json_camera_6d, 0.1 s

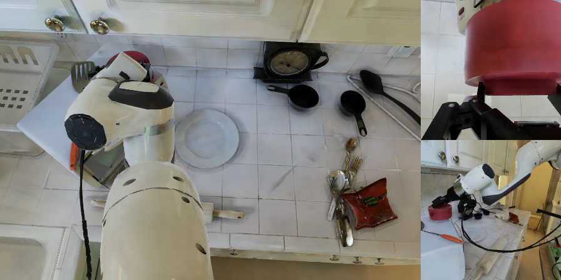R -214 -195 749, -4 -54 84, -100 5 -1, 74. Camera 887, -1 -41 -91
{"arm": {"position": [-0.214, -0.195, 0.749], "rotation": [0.035, 0.842, 0.538, -0.999, 0.051, -0.014], "gripper": 0.074}}

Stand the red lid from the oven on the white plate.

{"arm": {"position": [-0.212, -0.196, 0.749], "rotation": [0.032, 0.841, 0.540, -0.999, 0.046, -0.012], "gripper": 0.034}}
